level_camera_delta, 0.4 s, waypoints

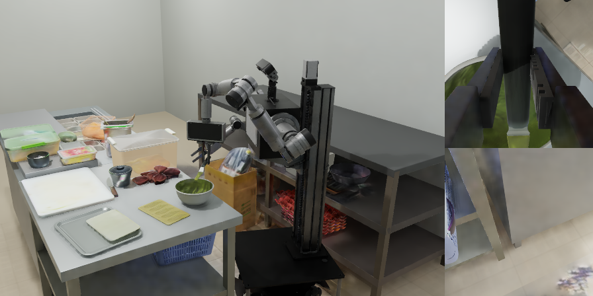R -162 902 2317, -80 59 -13, -14 2 99, 92. L -70 703 1765, -1 100 -6, 97 0 -26, 15. Base. Camera 846, 0 34 94, 100 0 0

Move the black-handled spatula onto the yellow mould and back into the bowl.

R500500500500500500500 L499510501521499495485 B500500500
